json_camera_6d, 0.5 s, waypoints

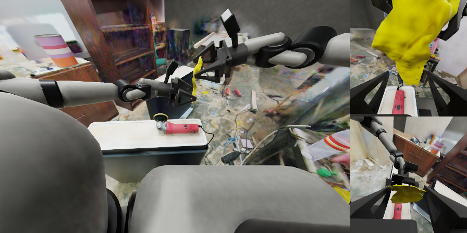R 75 -165 329, -94 14 33, 3 -88 47, 77. L 68 -96 402, 99 10 10, 1 64 -76, 88. Base. Camera 1202, 1 -70 -71
{"right": {"position": [0.075, -0.165, 0.329], "rotation": [-0.353, -0.455, -0.818, 0.033, -0.879, 0.475], "gripper": 0.077}, "left": {"position": [0.068, -0.096, 0.402], "rotation": [0.141, -0.758, -0.637, 0.009, 0.644, -0.765], "gripper": 0.088}, "base": [0.000, 0.000, 0.000]}

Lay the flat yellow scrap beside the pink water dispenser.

{"right": {"position": [0.216, -0.138, 0.359], "rotation": [-0.615, -0.471, -0.632, 0.053, -0.825, 0.563], "gripper": 0.070}, "left": {"position": [-0.047, -0.104, 0.401], "rotation": [0.485, -0.665, -0.568, 0.037, 0.665, -0.746], "gripper": 0.090}, "base": [0.000, 0.000, 0.000]}
